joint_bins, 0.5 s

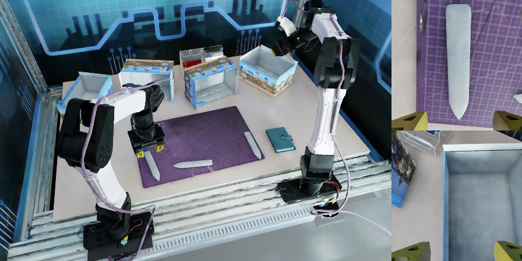R joints -18 117 112 -54 -30 -41, 500 -382 203, 57 34 -74, 51 -86 0, 43. L joints -31 86 58 -62 0 -41, 212 178 82, 0 0 -100, 17 -99 0, 45. Camera -438 176 856, 67 -16 -73, -24 -97 -1

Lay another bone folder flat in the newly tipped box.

128 128 128 128 128 128 121 120 136 92 171 128 119 122
